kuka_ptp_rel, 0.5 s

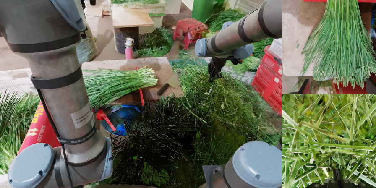R joints -85 -110 -111 -50 90 91, 550 -395 49, 0 0 -100, -100 -6 0, 3. L joints -77 -101 -81 -88 86 94, 590 279 308, 1 -8 -100, -99 -15 0, 88. Camera -188 23 658, 72 -1 -69, -1 -100 0

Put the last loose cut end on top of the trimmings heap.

R: PTP_REL {A1 -0.01, A2 0.14, A3 0.21, A4 -0.35, A5 0.02, A6 -0.04}
R: GRIP(38.3)
L: GRIP(87.4)
